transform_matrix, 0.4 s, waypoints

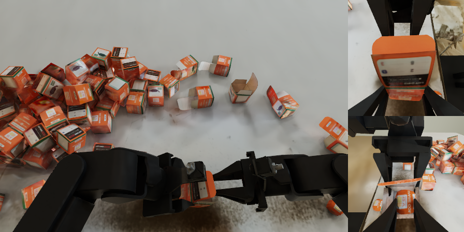R 469 -7 147, 0 96 -27, 100 0 2, 22. L 464 38 128, 0 -70 -71, -100 1 -1, 47. Camera 361 88 579, 53 -5 -84, -4 -100 4
right matrix: -0.020 1.000 0.003 0.469 0.265 0.003 0.964 -0.007 0.964 0.020 -0.265 0.147; gripper: 0.022
left matrix: -0.011 -1.000 -0.003 0.464 -0.713 0.010 -0.701 0.038 0.701 -0.005 -0.714 0.128; gripper: 0.047

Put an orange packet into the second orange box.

right matrix: -0.007 1.000 -0.003 0.464 0.260 0.004 0.966 -0.004 0.966 0.006 -0.260 0.140; gripper: 0.017
left matrix: -0.009 -1.000 -0.003 0.465 -0.712 0.009 -0.702 0.038 0.702 -0.005 -0.712 0.128; gripper: 0.041
